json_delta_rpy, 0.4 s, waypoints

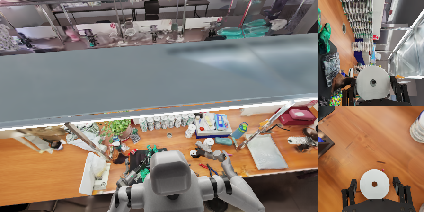R 334 -281 49, 46 50 -73, 74 -67 0, 71. L 277 135 159, 67 -74 -7, 10 0 99, 67. Camera -80 50 1267, 63 -4 -77, -9 -100 -3

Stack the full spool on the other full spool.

{"right": {"position": {"x": -0.2, "y": 0.1, "z": 23.7}, "rotation": {"roll": 0.1, "pitch": 0.1, "yaw": 0.1}, "grip": 1.00}, "left": {"position": {"x": 1.4, "y": 24.5, "z": 4.4}, "rotation": {"roll": 0.2, "pitch": -0.1, "yaw": 0.7}, "grip": 0.75}}
